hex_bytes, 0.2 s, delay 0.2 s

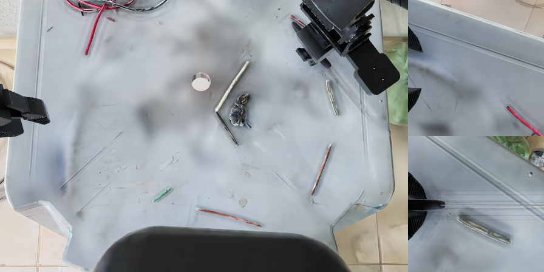R 228 824 328, 15 98 13, -78 20 -59, 14. L -257 743 176, 29 95 10, 90 -31 29, 41. Camera 851, 2 98 20, 100 -2 0

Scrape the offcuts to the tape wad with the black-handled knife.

7C58697EF7CA81F8E1FFF8008008008008008008C7
